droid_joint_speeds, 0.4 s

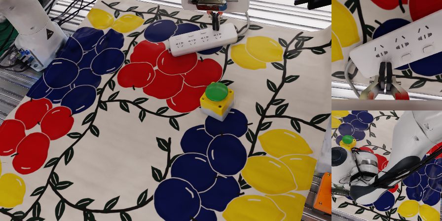R joints 25 30 0 -117 1 147 148, 535 252 44, 0 0 -100, -98 -20 0, 0. Camera 866 -444 775, -39 40 -83, 87 45 -19

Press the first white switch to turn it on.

[0.11, 0.05, -0.10, 0.01, 0.10, 0.04, -0.06, 1.00]
